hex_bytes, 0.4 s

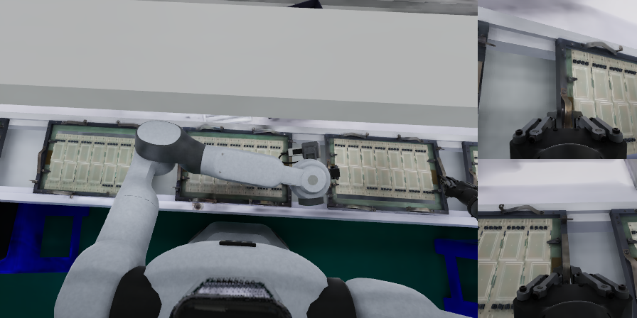R 638 948 183, 3 81 58, 100 0 -6, 11. L 287 952 203, 43 86 25, 89 -45 -1, 22. Camera 1022, 0 97 25, 100 0 0

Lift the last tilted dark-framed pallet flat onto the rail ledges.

7DC7FB83B7F889B7FAFFF7F57DF8357F6897845FFF
